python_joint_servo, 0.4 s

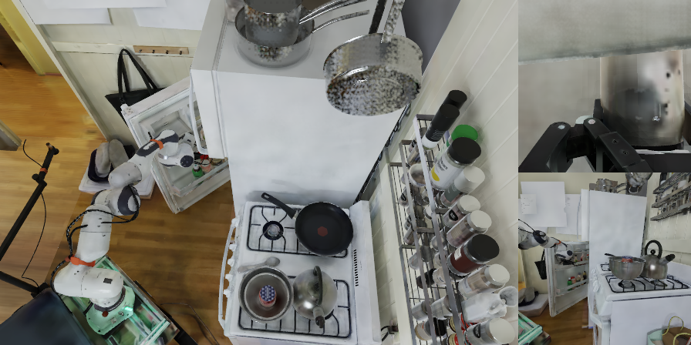R joints 37 66 -23 -60 110 139 -110, 812 438 -54, 45 78 -44, -86 50 0, 64. Camera 163 -715 1517, 41 34 -85, 65 -76 0
arm.servo_j([0.638, 1.151, -0.394, -1.050, 1.924, 2.431, -1.912])
arm.gripper.move(0.064)

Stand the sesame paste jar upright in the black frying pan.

arm.servo_j([0.684, 1.134, -0.357, -1.067, 1.922, 2.372, -1.978])
arm.gripper.move(0.025)
